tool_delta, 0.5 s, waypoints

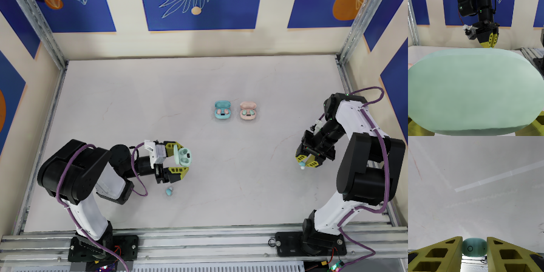R 301 879 419, -33 93 -19, 87 23 -43, 20. L -72 827 404, 98 1 18, 18 -1 -98, 58. Camera 959, -1 86 51, 100 2 0

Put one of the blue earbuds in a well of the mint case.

R391315486535529479497 L500500500500500500491
